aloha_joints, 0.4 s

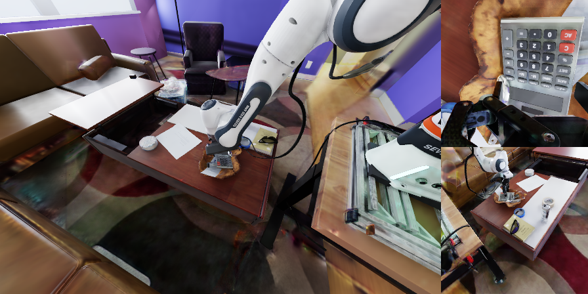R joints 14 75 1 -82 -12 146 71, 575 131 78, -15 -13 -98, 72 67 -20, 90. Camera 327 517 686, 37 -54 -76, -80 -60 4
[0.242, 1.304, 0.014, -1.425, -0.201, 2.547, 1.239, 1.00]

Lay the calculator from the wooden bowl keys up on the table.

[0.239, 1.386, 0.013, -1.348, -0.203, 2.583, 1.232, 1.00]
